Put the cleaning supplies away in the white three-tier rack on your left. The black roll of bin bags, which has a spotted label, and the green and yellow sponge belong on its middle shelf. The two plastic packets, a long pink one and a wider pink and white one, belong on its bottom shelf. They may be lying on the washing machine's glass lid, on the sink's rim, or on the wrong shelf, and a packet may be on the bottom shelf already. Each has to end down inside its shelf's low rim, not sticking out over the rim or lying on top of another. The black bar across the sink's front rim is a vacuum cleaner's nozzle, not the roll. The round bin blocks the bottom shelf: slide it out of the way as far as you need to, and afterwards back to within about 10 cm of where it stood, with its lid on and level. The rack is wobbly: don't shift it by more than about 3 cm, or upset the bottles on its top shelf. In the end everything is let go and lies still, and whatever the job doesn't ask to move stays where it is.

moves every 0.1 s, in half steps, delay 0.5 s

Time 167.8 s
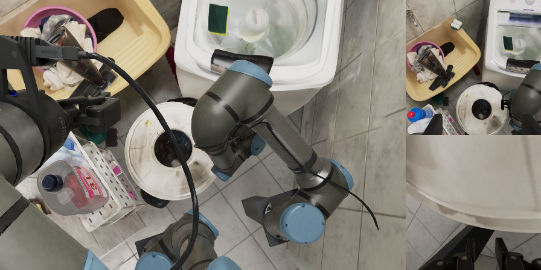C580 R528867280503590456522542588034 L455612285502587549600501495087

hold
hold
hold
hold
R496496507502500499500
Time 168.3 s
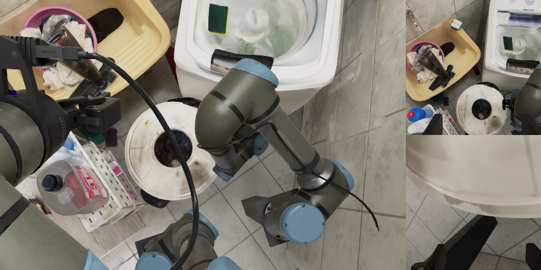C580 R530863280503590456522542588088 L455612285502587549600501495087

R489482524507500496500
R476458547519502493500
R462432572529504492500
R453408588540508493500
R445384603546512493500
R442360606554516495500
R438338607556518500500
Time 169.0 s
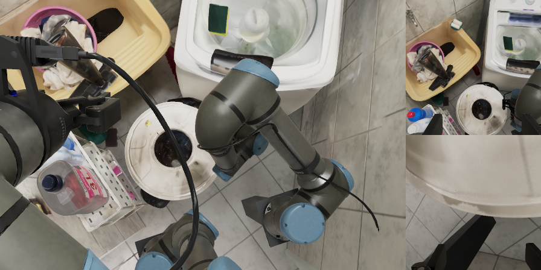C580 R529862282504591459522539589087 L455612285502587549600501495087

R441320602561522505500
R446308593561526512500
R456302581560528515500
R466302567556528521500
R477308556553528524500
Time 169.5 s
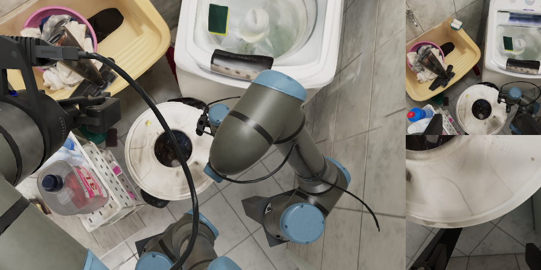C580 R518838303507599491532507595087 L455612285502587549600501495087

R488322542548528529500
R495344532540524528500
R502372521532520526500
R504404514524516519500
R505440506515510513500
